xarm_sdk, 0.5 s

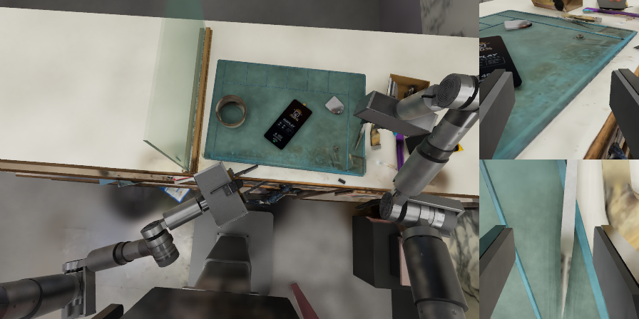R 518 -382 321, 16 -6 -98, -32 -95 0, 32. L 342 -67 326, 53 -84 -15, -85 -53 -1, 40. Camera 250 -24 997, 20 1 -98, 8 -100 0
right.set_servo_cartesian([517.8, -381.7, 321.0, 180.0, -10.0, -18.8])
right.set_gripper_position(338)
left.set_servo_cartesian([342.1, -67.0, 326.5, -177.7, -81.4, -60.3])
left.set_gripper_position(426)

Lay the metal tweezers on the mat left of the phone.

right.set_servo_cartesian([513.5, -384.7, 308.0, 179.9, -9.9, -19.2])
right.set_gripper_position(310)
left.set_servo_cartesian([342.6, -68.6, 330.7, -180.1, -81.8, -57.8])
left.set_gripper_position(430)
